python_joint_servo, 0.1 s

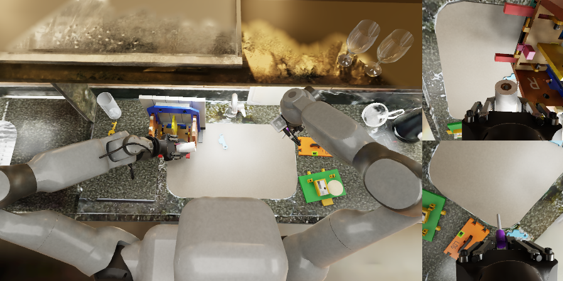R joints 93 62 -139 109 32 1 -54, 460 -313 210, 16 -21 -96, 79 61 0, 17. L joints 90 45 -45 -129 100 -6 -16, 377 75 205, 25 -58 -78, 97 18 17, 39. Camera 50 -5 1217, 33 -1 -94, 1 -100 1
right.servo_j([1.623, 1.085, -2.430, 1.895, 0.565, 0.019, -0.936])
right.gripper.move(0.017)
left.servo_j([1.571, 0.790, -0.788, -2.255, 1.745, -0.097, -0.277])
left.gripper.move(0.039)

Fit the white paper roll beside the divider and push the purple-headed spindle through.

right.gripper.move(0.004)
left.servo_j([1.517, 0.760, -0.753, -2.278, 1.875, -0.096, -0.262])
left.gripper.move(0.023)
